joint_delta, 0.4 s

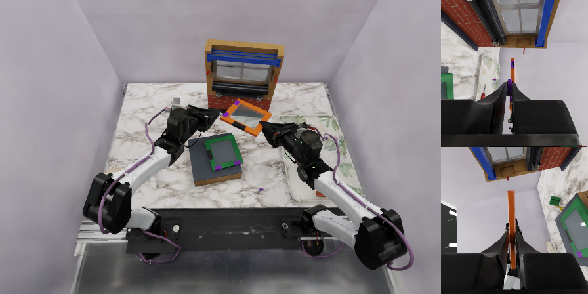R joints 20 58 30 22 -8 97, 317 -124 259, 88 47 -10, -15 8 -98, 10. L joints -28 79 50 20 4 -85, 376 52 263, 83 -52 -17, 10 -16 98, 9. Camera -167 47 949, 50 -1 -87, -2 -100 0

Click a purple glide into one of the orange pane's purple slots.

R500500500500499500490 L497507504501500498491
